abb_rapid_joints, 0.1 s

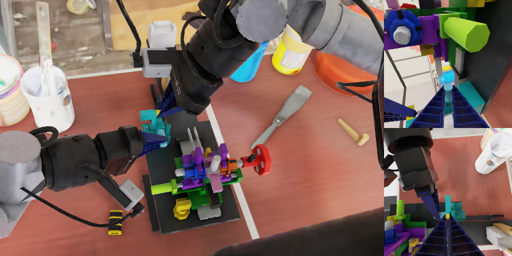R joints -79 -32 53 -80 -85 74 -118, 426 63 268, 2 51 -86, 100 -4 0, 5. L joints -30 52 -40 -82 136 46 -77, 399 61 200, 17 -93 -34, 1 35 -94, 14. Camera 38 198 856, 49 -26 -83, -28 -95 14
T_ROB_R: MoveAbsJ [-78.9,-32.2,52.7,-79.9,-84.6,74.5,-118.2], vmax, fine, tool0;
T_ROB_R: g_MoveTo 5.5;
T_ROB_L: MoveAbsJ [-30.3,51.7,-39.8,-82.3,136.1,46.5,-77.2], vmax, fine, tool0;
T_ROB_L: g_MoveTo 13.6;

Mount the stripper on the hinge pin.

T_ROB_R: g_MoveTo 0.0;
T_ROB_L: MoveAbsJ [-30.4,51.5,-39.8,-82.2,136.0,46.1,-77.2], vmax, fine, tool0;
T_ROB_L: g_MoveTo 0.0;
